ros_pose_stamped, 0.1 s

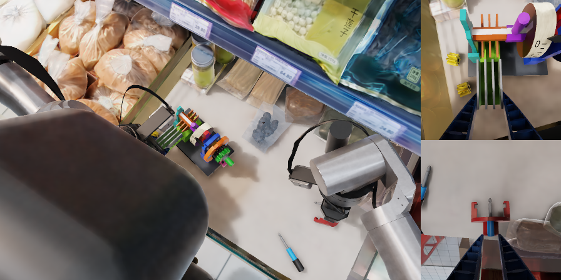R 370 -307 101, 4 -24 -97, 99 15 0, 23. L 266 140 81, 49 -11 -86, -22 -98 0, 36. Camera 112 -112 886, 28 18 -94, 54 -84 0
right_pose: {position: {x: 0.3704, y: -0.3067, z: 0.1010}, orientation: {x: 0.645, y: 0.754, z: -0.079, w: 0.096}}
right_gripper: {position: 0.0227}
left_pose: {position: {x: 0.2663, y: 0.1398, z: 0.0809}, orientation: {x: 0.959, y: -0.107, z: 0.260, w: 0.030}}
left_gripper: {position: 0.0358}

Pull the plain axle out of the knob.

right_pose: {position: {x: 0.3704, y: -0.3066, z: 0.0984}, orientation: {x: 0.645, y: 0.754, z: -0.079, w: 0.096}}
right_gripper: {position: 0.0221}
left_pose: {position: {x: 0.2675, y: 0.1390, z: 0.0805}, orientation: {x: 0.960, y: -0.106, z: 0.255, w: 0.030}}
left_gripper: {position: 0.0000}
